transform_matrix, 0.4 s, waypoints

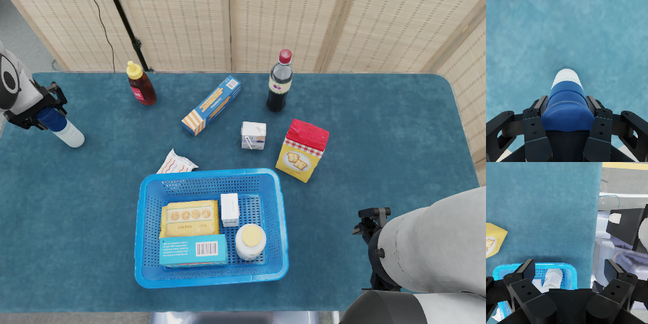R 312 -200 317, 1 1 -100, -99 -17 -1, 85. L 588 534 133, 0 0 -100, -77 63 0, 47. Camera 250 2 855, 36 3 -93, 12 -99 1
right matrix: 0.166 -0.986 0.010 0.312 -0.986 -0.166 0.008 -0.200 -0.007 -0.011 -1.000 0.317; gripper: 0.085
left matrix: -0.635 -0.773 0.003 0.588 -0.773 0.635 0.002 0.534 -0.003 -0.001 -1.000 0.133; gripper: 0.047

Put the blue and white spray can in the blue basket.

right matrix: 0.172 -0.985 0.002 0.294 -0.985 -0.172 0.004 -0.251 -0.004 -0.003 -1.000 0.318
left matrix: -0.638 -0.770 -0.002 0.588 -0.770 0.638 0.012 0.534 -0.008 0.009 -1.000 0.133; gripper: 0.007
